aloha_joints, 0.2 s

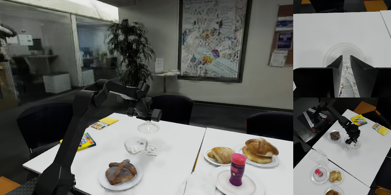R joints 5 129 106 -28 0 0, 583 49 151, 62 5 -78, 8 -100 0, 13. Camera -165 -434 538, 80 53 -28, 54 -84 -2
[0.084, 2.249, 1.846, -0.490, -0.001, 0.004, 0.15]

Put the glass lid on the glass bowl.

[0.115, 2.000, 1.473, -0.366, -0.004, 0.000, 0.00]
